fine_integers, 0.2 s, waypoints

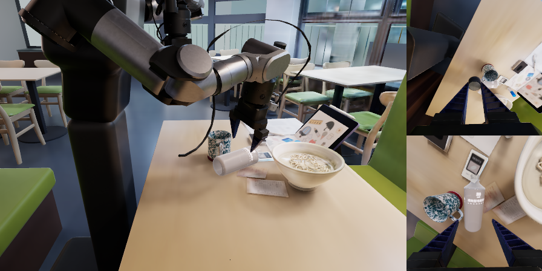R 404 -42 111, -8 24 -97, 57 -79 -24, 82. L 200 97 280, 0 -1 -100, 82 57 0, 30. Camera 254 -821 468, 2 92 -39, 100 -3 0
40427,-4196,11125,-27483,-8744,65,8226,19957,9720,28030,14491,27855,-98,3034

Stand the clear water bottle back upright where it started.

40614,-3832,10659,-27598,-8001,1081,8262,19963,9709,28034,14484,27857,-89,0
